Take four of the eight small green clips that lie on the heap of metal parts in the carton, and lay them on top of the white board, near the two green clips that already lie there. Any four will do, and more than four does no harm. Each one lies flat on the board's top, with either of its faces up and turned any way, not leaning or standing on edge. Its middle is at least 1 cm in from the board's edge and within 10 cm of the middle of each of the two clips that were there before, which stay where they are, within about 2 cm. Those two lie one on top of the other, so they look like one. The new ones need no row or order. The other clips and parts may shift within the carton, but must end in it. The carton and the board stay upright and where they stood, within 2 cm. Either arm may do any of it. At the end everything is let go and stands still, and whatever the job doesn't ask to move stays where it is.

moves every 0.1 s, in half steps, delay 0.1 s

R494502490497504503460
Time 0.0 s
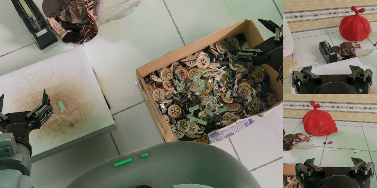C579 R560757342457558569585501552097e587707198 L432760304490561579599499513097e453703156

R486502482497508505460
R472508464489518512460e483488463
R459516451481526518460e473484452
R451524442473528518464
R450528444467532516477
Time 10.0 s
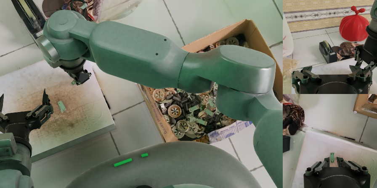C579 R459788316492599492564499423019e551694291 L432760304490561579599499513097e453703156

R567442488502504500500
R604464481502508499500
R623488477503512497500e628502493
R635500472503514495500
R632500473503514495500
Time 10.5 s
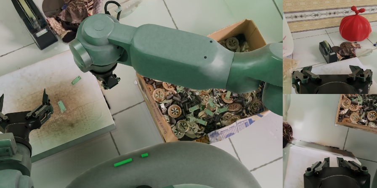C579 R483781312494600495557499418019e574694290 L432760304490561579599499513097e453703156

R631500471503516495500
R630498475505518495500
R630498475505516497500
R630502475503516497500e611486435
R623528477503514495500e591494426
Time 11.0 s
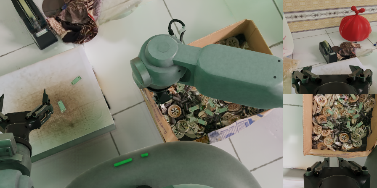C579 R516782304498600498545499411019e600692280 L432760304490561579599499513097e453703156

R610550480503514497500
R580568485500508498500
R556576491
R533568494e498528452
R520558495e489532452
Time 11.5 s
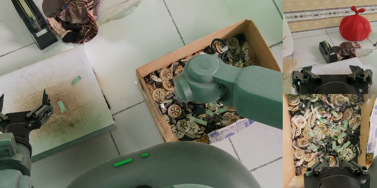C579 R535798301500600500541500409019e612693267 L432760304490561579599499513097e453703156

R502536499
R501522502
R500510502
R499504498e497508489
R496500499e497506489
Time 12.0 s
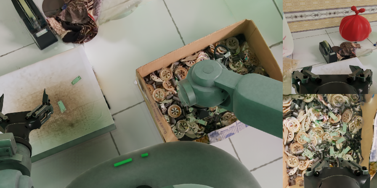C579 R536804301500600500540500408019e611696262 L432760304490561579599499513097e453703156

R494498499
R496498501
hold
hold
hold
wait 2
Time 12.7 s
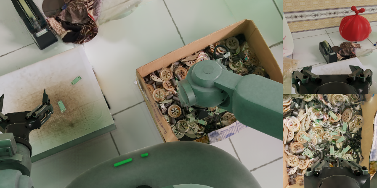C579 R535804300500600499540500408019e610697261 L432760304490561579599499513097e453703156

hold
R505508503
R511516507
R515528506
R515536506e489516479
R510534502e485520476
R504528499
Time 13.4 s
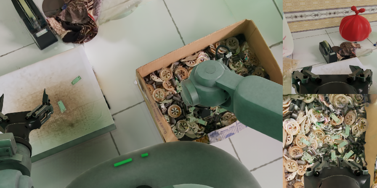C579 R538810302500600500540500408019e609699259 L432760304490561579599499513097e453703156

R500518500
R502514499
R502506500
hold
hold
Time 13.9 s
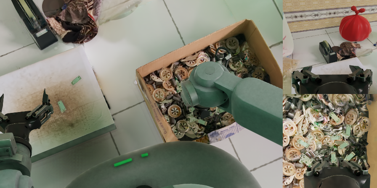C579 R538813302499600500540500408019e608701257 L432760304490561579599499513097e453703156

hold
R502502499500500500487
R502502500500500500487
R502502500500500500492
hold
hold
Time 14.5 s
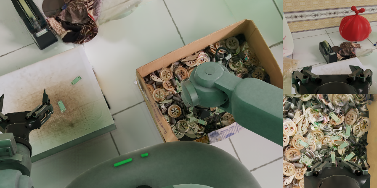C579 R538813302499600500540500408010e608700258 L432760304490561579599499513097e453703156

hold
R498486501
R494470500
R481428503502498500491
R471396507502494500491
R448380512502488500491e497492522
R434380510502486500491e480500532
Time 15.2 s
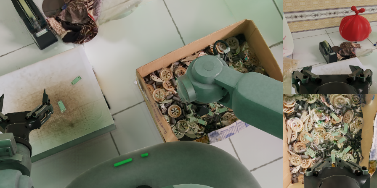C579 R534795302502600499543498410010e607698262 L432760304490561579599499513097e453703156

R392404512501486504491
R372430517503482505491
R357468510501480504491
R355490509500480502491
R354500507498482500491
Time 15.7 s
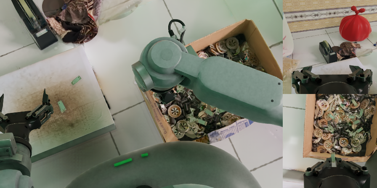C579 R505781307500600500555500417010e589701274 L432760304490561579599499513097e453703156

R351498510500482500491
R357500510500484500491
R360500508498488501491
R376508508500492502491e383480531
R391516506e397474526
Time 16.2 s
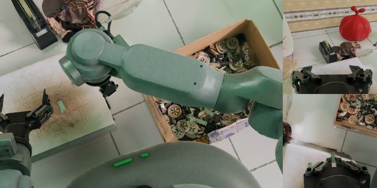C579 R470781310499600500564501423010e560701283 L432760304490561579599499513097e453703156

R435534504
R459546500
R482538498
R489526493e482490508
R493510494e492488515
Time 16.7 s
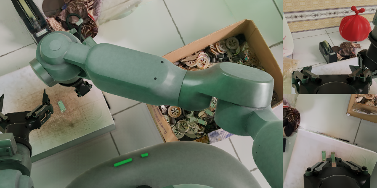C579 R460790311499600499564500423010e547699285 L432760304490561579599499513097e453703156

hold
hold
hold
hold
R500498502500500500514
R500498502500500500510
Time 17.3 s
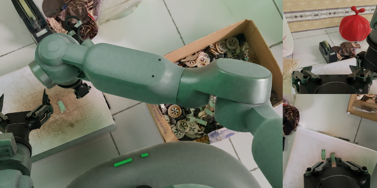C579 R460790311499600500565500424011e547697287 L432760304490561579599499513097e453703156

R504484501500500500508
R510472500e516480529
R541456508500494500500e551474542
R578448517502488499500
R614470520500482498500
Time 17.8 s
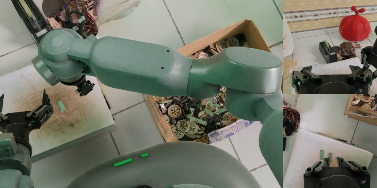C579 R468782312500600500567500426019e556693292 L432760304490561579599499513097e453703156

R630490522500474500500
R643502523500468498500
R642504519500464498500e629458512
R640502518500464498500e624450506
R646500524502462499500
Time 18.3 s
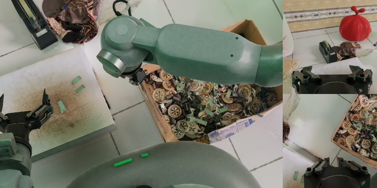C579 R500780317499600500586500450019e585686294 L432760304490561579599499513097e453703156

R643508521500464498500
R643514521500468498500
R628542518500472498500
R616570515500476498500
R583588504499486496500
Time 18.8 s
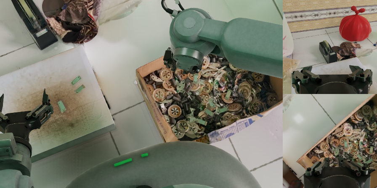C579 R530788322498600500598502478019e606678291 L432760304490561579599499513097e453703156

R561590503
R531578500
R521566497e485532484
R509544498e489526487
R502528499
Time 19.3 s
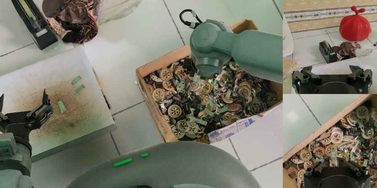C579 R540806322501600500598499479019e608681287 L432760304490561579599499513097e453703156

R497510503
R499504498
R499502498
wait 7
R500506502
R499512504
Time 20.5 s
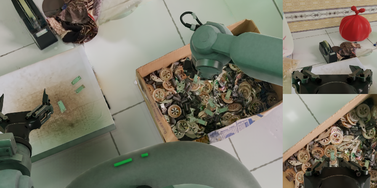C579 R539807323500600500598500479019e606682287 L432760304490561579599499513097e453703156

R500510502
R500512500500498500500
R500514500
R502512499
R502510499
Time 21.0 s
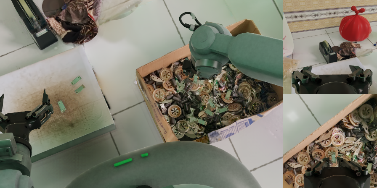C579 R539810323500600500598500480019e605683287 L432760304490561579599499513097e453703156

R500510498
R501506496
hold
hold
hold
R502502499498500500487
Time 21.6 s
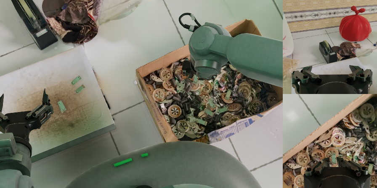C579 R539811323500600500598500480019e604684287 L432760304490561579599499513097e453703156

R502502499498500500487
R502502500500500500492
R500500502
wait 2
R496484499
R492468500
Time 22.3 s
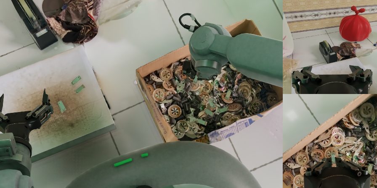C579 R539811323501600500598499480009e605683287 L432760304490561579599499513097e453703156

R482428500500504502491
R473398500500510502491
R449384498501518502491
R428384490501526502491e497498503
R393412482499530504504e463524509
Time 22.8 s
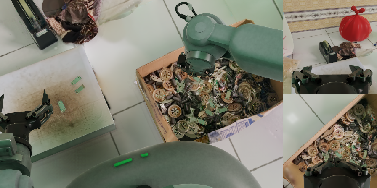C579 R532788321502600499594498467000e606681289 L432760304490561579599499513097e453703156

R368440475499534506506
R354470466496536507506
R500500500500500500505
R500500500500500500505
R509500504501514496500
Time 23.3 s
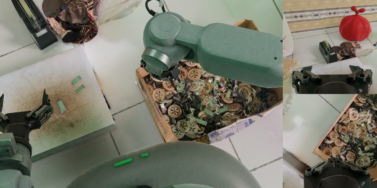C579 R518782318501600499586498449002e597686290 L432760304490561579599499513097e453703156

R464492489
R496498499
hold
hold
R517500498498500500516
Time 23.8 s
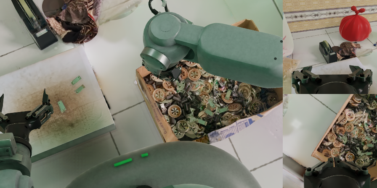C579 R512781317499600499586500449003e599685290 L432760304490561579599499513097e453703156

R534500494498500500516
R577500490500498498512
R609498486502494499500e591452473
R638500483500490498500e607438461
R651504480500486498500
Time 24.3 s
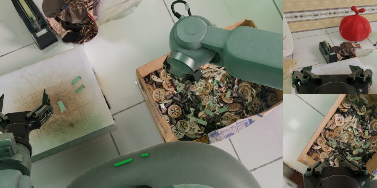C579 R531781314498600499588501453019e612679285 L432760304490561579599499513097e453703156

R643532480500488498500
R632558484501488496500
R597580483499490496500
R569590488499494496500
R539580491e492530482
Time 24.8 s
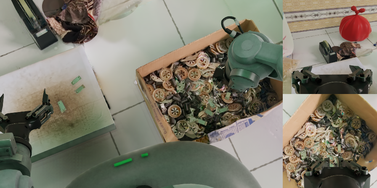C579 R558795311499600500593501462019e626671276 L432760304490561579599499513097e453703156

R525568492e487534484
R506544500
R503528503
R500512500
R500506498
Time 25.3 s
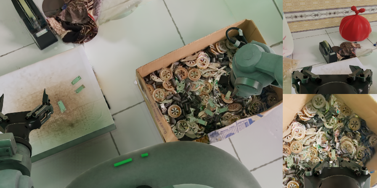C579 R561806310500600499593500462019e624676274 L432760304490561579599499513097e453703156

hold
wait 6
R502504500
R503510503
R505512503
R503512503
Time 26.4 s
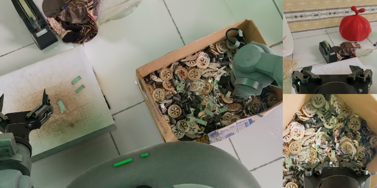C579 R562807310500600499593500463019e623677274 L432760304490561579599499513097e453703156

R503514503
R501512502
R502510500
R500510500
R500506500
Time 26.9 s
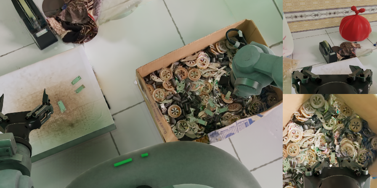C579 R562810311500600499593500463019e622678274 L432760304490561579599499513097e453703156

hold
hold
hold
R500500500502500500487
R500500500502500500487
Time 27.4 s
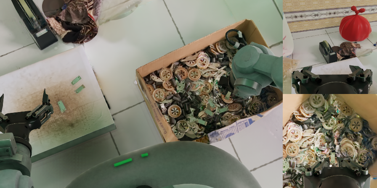C579 R562811311500600500593500463014e622678274 L432760304490561579599499513097e453703156

R500500498500500500492
hold
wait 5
R498486501
R494472500
R483434502
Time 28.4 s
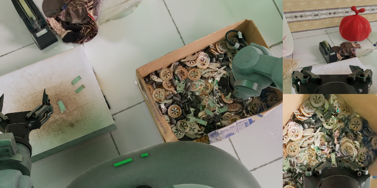C579 R562808310500600499593499463010e623677274 L432760304490561579599499513097e453703156

R472404503501504502491
R447388505501508504491
R435388502500512502491
R401412502501516504491e475526510
R378438500501518504491e450550518
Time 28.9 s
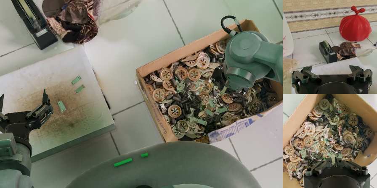C579 R551784310501600499588498453010e623674276 L432760304490561579599499513097e453703156

R355468493499518506491
R351486494499518506491
R354496492499520506491
R356498491499520506491
R356498491497520503491
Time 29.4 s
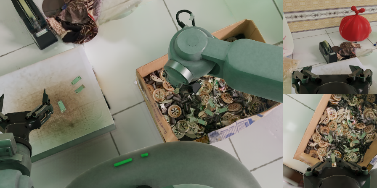C579 R518781309498600498578500437009e603687283 L432760304490561579599499513097e453703156

R356498489497520503491e384534537
R356498489499518504491e382524534
R361500488500514502491
R363500488498512501491
R362496490498510501491
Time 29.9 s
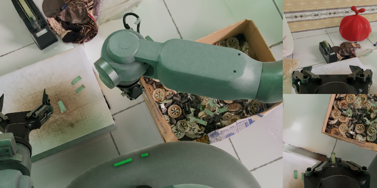C579 R484781307496600497566500425009e576695289 L432760304490561579599499513097e453703156

R381506491
R396518488
R432536493
R455542497e454500495
R482536498e477496500
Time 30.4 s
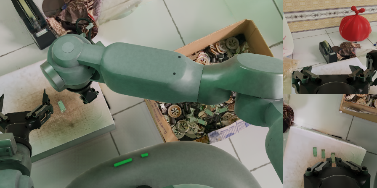C579 R463787305495600496564500423009e555697289 L432760304490561579599499513097e453703156

R492524498
R494510500
R495502497
R497500497
R497500497
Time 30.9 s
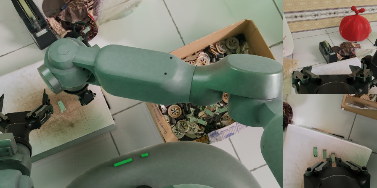C579 R462789305496600496564500424009e552697288 L432760304490561579599499513097e453703156

R497500497
R497500497
R497500497
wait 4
R500498500500500500514
R500498500500500500510
R504484499500500500508
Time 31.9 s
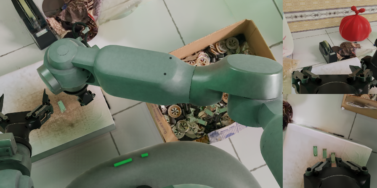C579 R462790305496600496565500424018e553697289 L432760304490561579599499513097e453703156

R508470500
R545454503
R580448503502504500500e592480529
R618468505502510499500e622484514
R638490502502512499500
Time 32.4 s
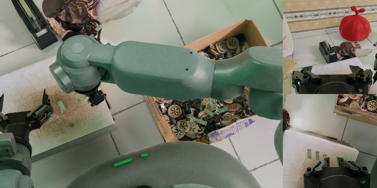C579 R475780304495600496562500422019e567695290 L432760304490561579599499513097e453703156

R647502496501516496500
R647498498503518497500
R643496499502520499500
R645498497502520499500
R644498501503520497500e618480431
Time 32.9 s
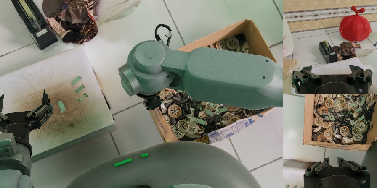C579 R510781302496600498550500413019e599691282 L432760304490561579599499513097e453703156

R645496497501520496500e610476422
R643502499503520497500
R643506505505520497500
R632536500501516496500
R619564503501512496500e545494419
